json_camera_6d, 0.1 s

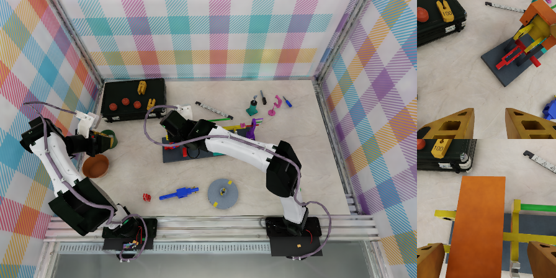R -97 -37 911, -22 -21 95, 97 -17 19, 69. L -349 0 836, 55 -15 82, 82 30 -49, 24. Camera 960, -1 -50 -87
{"right": {"position": [-0.097, -0.037, 0.911], "rotation": [-0.118, -0.964, -0.238, 0.967, -0.166, 0.192], "gripper": 0.069}, "left": {"position": [-0.349, 0.000, 0.836], "rotation": [0.172, -0.942, -0.288, 0.818, 0.300, -0.491], "gripper": 0.024}}

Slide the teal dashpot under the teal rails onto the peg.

{"right": {"position": [-0.094, -0.045, 0.902], "rotation": [-0.105, -0.962, -0.252, 0.968, -0.157, 0.194], "gripper": 0.070}, "left": {"position": [-0.349, 0.000, 0.836], "rotation": [0.173, -0.942, -0.289, 0.817, 0.300, -0.492], "gripper": 0.024}}
